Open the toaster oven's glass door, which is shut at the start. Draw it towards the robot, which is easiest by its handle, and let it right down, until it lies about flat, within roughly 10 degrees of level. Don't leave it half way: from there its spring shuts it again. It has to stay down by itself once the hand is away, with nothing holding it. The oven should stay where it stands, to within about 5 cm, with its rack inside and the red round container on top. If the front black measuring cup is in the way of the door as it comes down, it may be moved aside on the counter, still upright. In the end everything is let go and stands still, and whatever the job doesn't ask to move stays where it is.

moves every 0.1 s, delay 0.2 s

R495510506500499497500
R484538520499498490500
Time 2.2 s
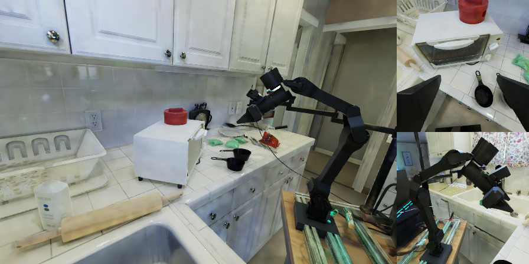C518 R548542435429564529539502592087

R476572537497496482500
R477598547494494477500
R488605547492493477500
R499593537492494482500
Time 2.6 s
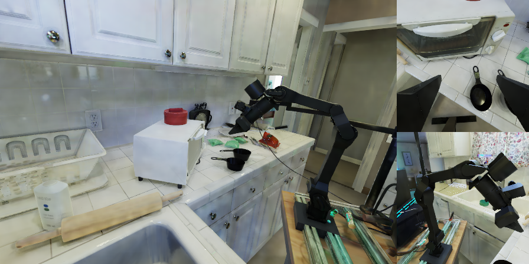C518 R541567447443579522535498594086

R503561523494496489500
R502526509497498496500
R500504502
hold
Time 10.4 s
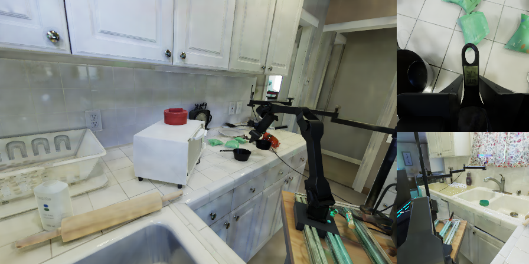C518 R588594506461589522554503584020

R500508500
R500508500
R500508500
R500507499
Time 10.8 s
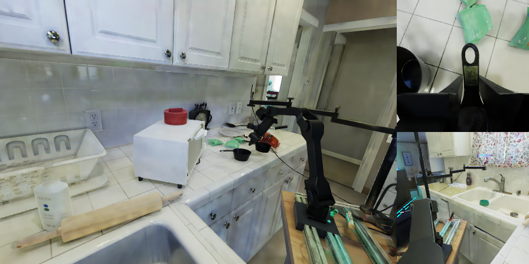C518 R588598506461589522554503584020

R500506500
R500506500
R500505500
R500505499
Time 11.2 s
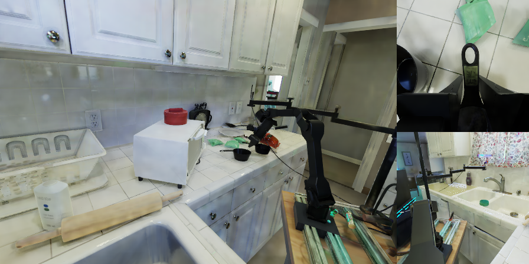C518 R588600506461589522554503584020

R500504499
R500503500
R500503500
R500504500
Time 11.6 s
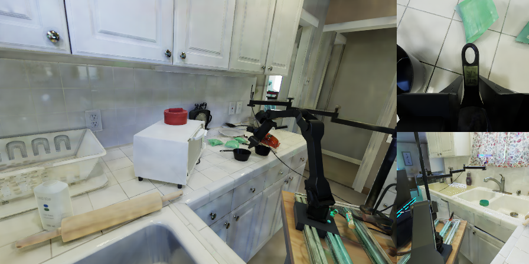C518 R588602506461589522554503584020

R500504500
R500504500
R500505499
R500505500
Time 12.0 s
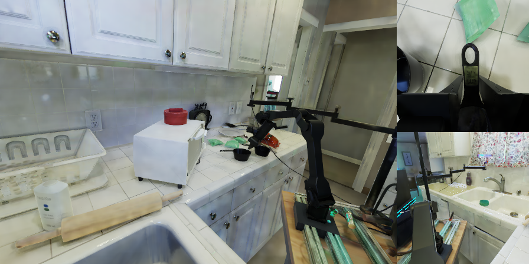C518 R588603506461589522554503584020

R500504500
R500504500
R500503499
hold
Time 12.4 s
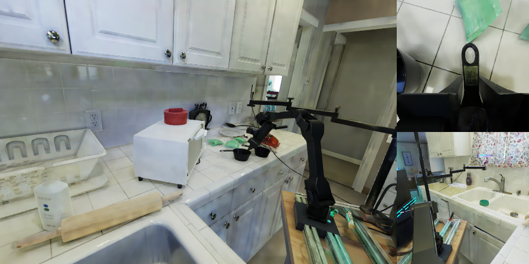C518 R588605506461589522554503584020

hold
hold
hold
R500501500500500500519
R500501500500500500519
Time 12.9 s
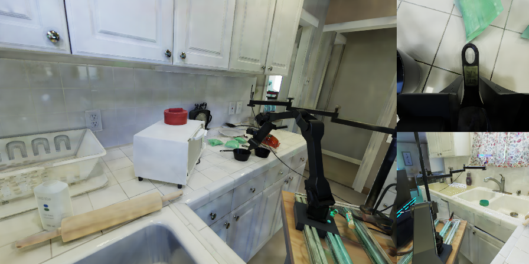C518 R588605506461589522554503584020

R500500500500500500511
hold
hold
hold
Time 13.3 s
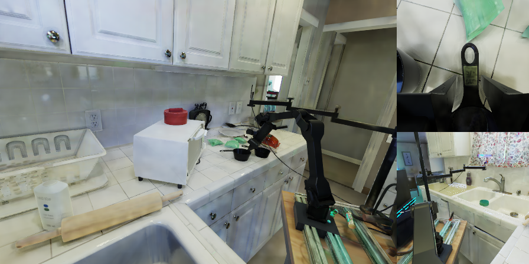C518 R588605506461589522554503584037

hold
R497481498501498500500
R495462496502496499500
R491452491505493499500
R488454486506491499500
R483458484508489499500
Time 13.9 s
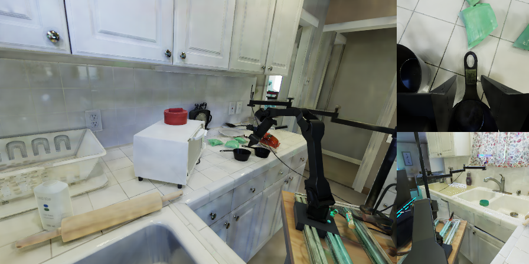C518 R586594504460589523550500587037

R481460482508487499500
R489476489505492499500
R497491496502497500500
hold
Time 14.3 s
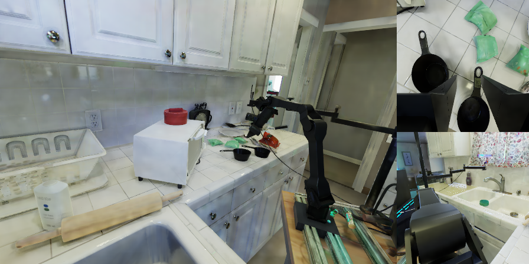C518 R579579498457587525535490593037

hold
hold
hold
R495498499502498499500
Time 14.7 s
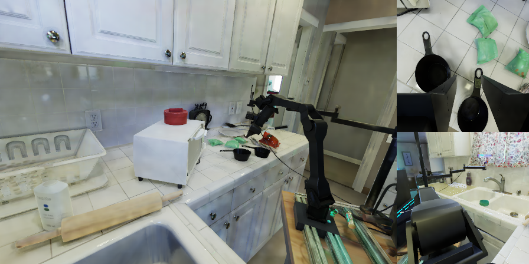C518 R580579498457587525536491593037

R479495493505490498500
R458490484511478496500
R441485474517468494500
R429482463521462493500
R421479450524457494500
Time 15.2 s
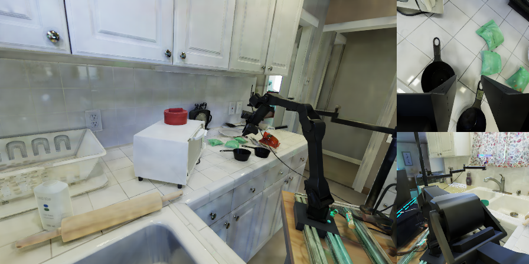C518 R565575493455586525509477597037

R420476439526455496500
R424475430527455497500
R432475425527457498500
R444476426525461499500
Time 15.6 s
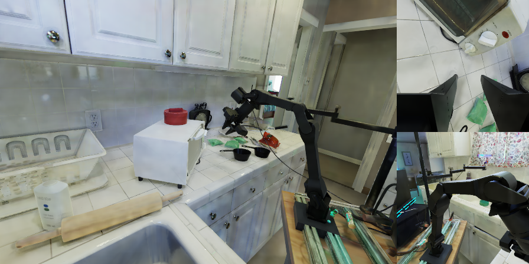C518 R534566469444580522453447571037

R457480434521467501500
R471484448516476502500
R483491467510486501500
R494496487504495500500
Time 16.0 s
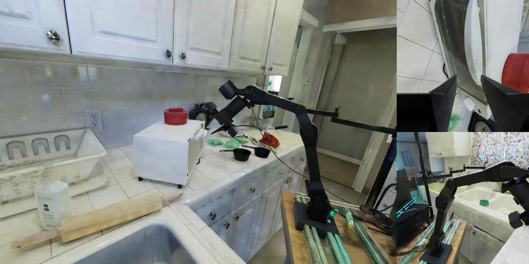C518 R515558442434574515430433523037

R499499498
R500501501
hold
hold
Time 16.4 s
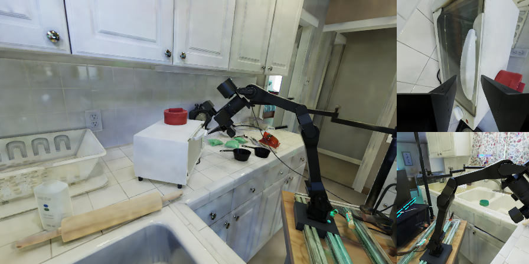C518 R513557439433573515429432518037

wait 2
R498503501
R497506503
R496507503
R496506502
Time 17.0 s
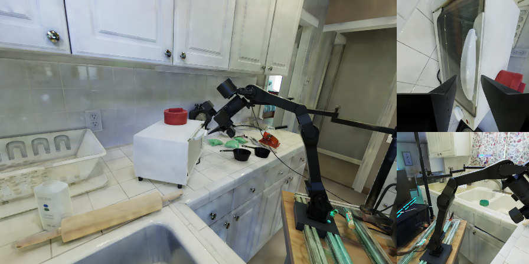C518 R513558440433573515429432518037

R497504502
R497504501
R497504501
R497504502
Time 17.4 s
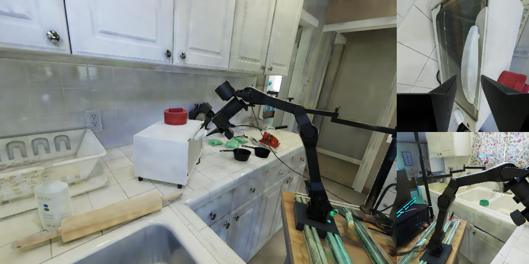C518 R511560441433573515429432518037

R497503501
R497503501
R498502501
R499503501
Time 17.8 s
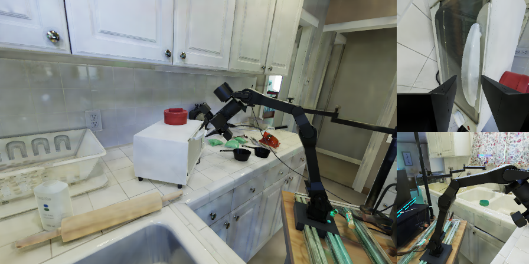C518 R510561441433573515429432518037

R499502501
R497504501
R497503501
R497504500
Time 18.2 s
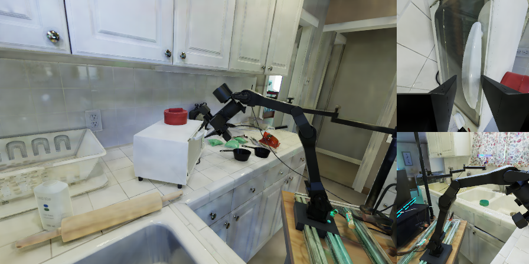C518 R510562441434573515429432518037

R497503500
R497503501
R499502501
hold
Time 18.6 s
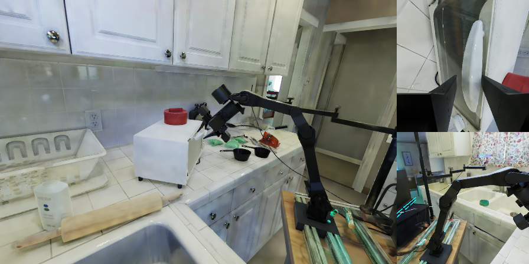C518 R508564442434573515429432518037

hold
hold
R499501500500500500488
R498500501500500500488
R498500500
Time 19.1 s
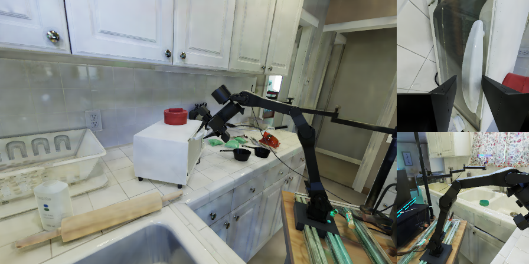C518 R508563442433573515430431518028

R499502501
R505503499
R511503498500500501500
R514505497500500502500
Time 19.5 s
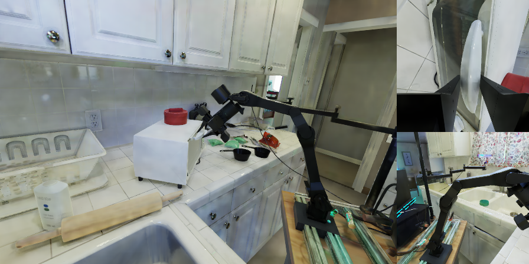C518 R508563442433572515430431518027

R515506497500500502500
R515506497501500502500
R512505497
R512507497500500501500
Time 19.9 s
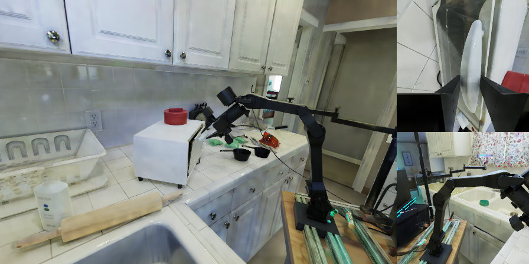C518 R514564440430569516433428517027

R513507497500500502500
R514508497500500502500
R514508496500500502500
R511507497
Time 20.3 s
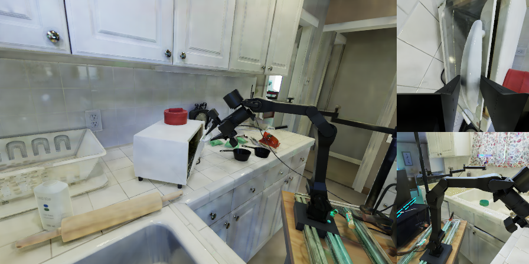C518 R518566439428567517435426516027

R510508498500500502500
R511509497501500503500
R513510497501500503500
R513510497500500502500
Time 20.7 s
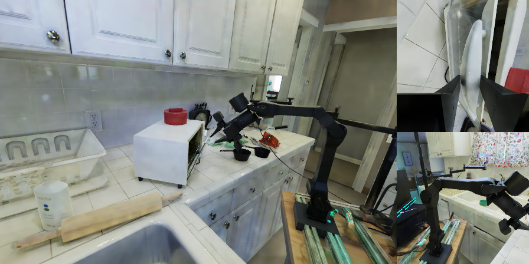C518 R523568438425564518438423516027

R510507498500500502500
R509508497500500503500
R510509497501500503500
R512511497501500503500
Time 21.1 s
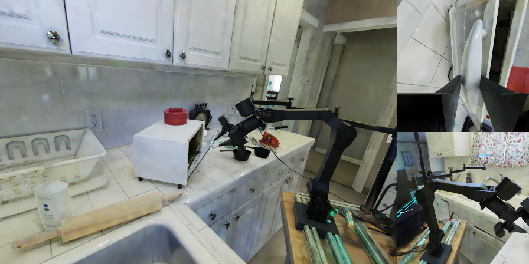C518 R527571437423561518441421515026

R512511497501499503500
R509509498500500503500
R508508498500500503500
R509510498501500503500
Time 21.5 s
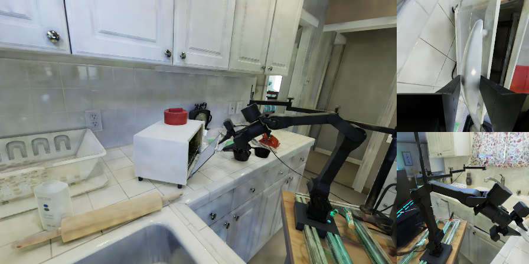C518 R531575436420557519445418514026

R510511497501500504500
R510511497501500504500
R507509498500500503500
R507509498501500504500
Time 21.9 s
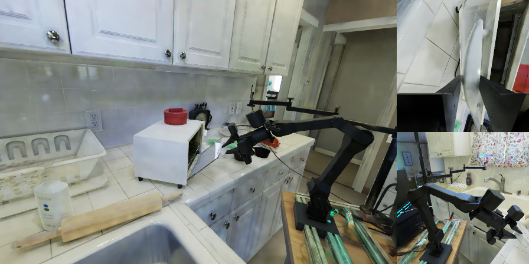C518 R535579436417553520449415513025

R507510498501499504500
R508512497501499504500
R508511498501500505500
R507510499501500504500
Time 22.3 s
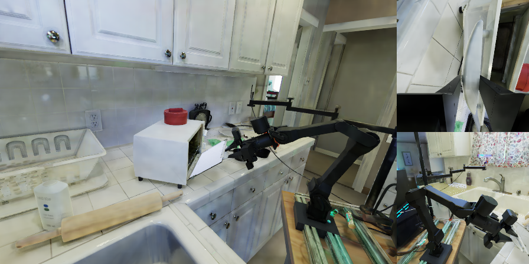C518 R538583435415548520454412512025

R505510499500500504500
R505511499501500504500
R506513498501500504500
R505511498501500504500
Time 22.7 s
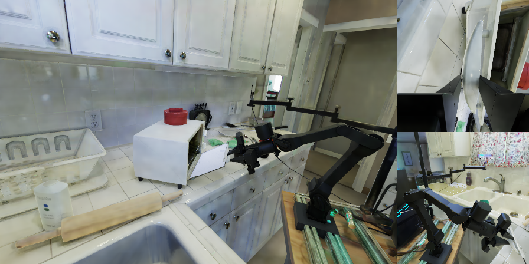C518 R540588434412543521459410511025

R504510498501500503500
R503507499
R503506499500500502500
R502506499500500503500
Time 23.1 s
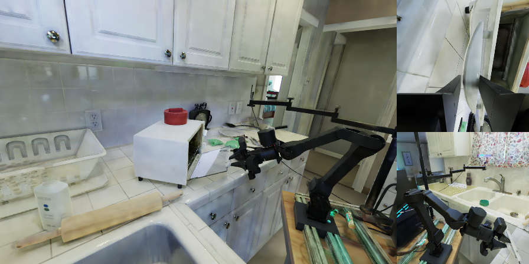C518 R542592434410539521463408510025

R502507499500500503500
R501506500500500503500
R502507499
R502505499501500502500
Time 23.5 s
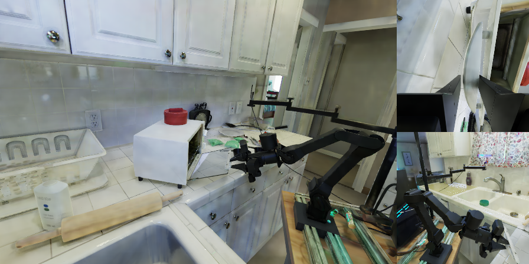C518 R543594434409535522466406509025

R501506500
R502506500
R501504499500499501500
R501505500
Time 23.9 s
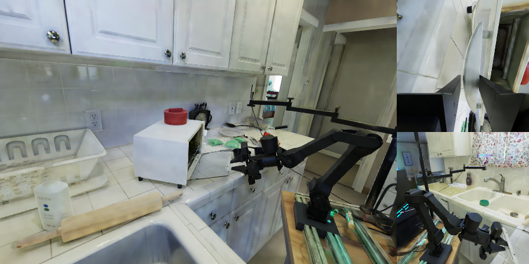C518 R543596433408533522468405508025

R501506500500500501500
R501505499
R501506499500500501500
R501506499
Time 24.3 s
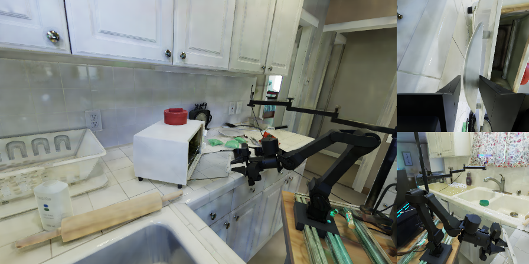C518 R543597433407530522471405508025

R501506500500500501500
R501506500
R501506500500500501500
R501505499
